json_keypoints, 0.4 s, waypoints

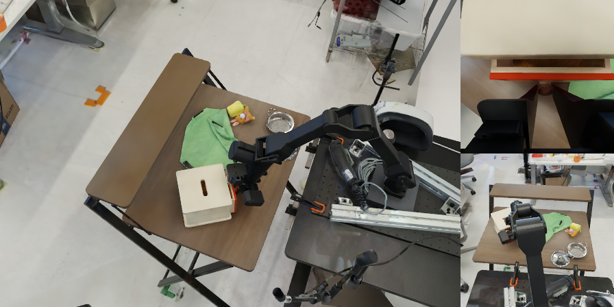R 452 183 56, 36 26 -90, 58 -82 0, 19. Camera 214 801 1297, 21 -50 -84, -92 -39 0
{"arm": {"points": [409.2, 152.7, 163.6, 441.2, 199.2, 55.9, 463.6, 167.6, 55.9]}}

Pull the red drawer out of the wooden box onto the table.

{"arm": {"points": [342.3, 105.7, 162.0, 376.9, 148.7, 54.5, 394.4, 124.3, 54.5]}}
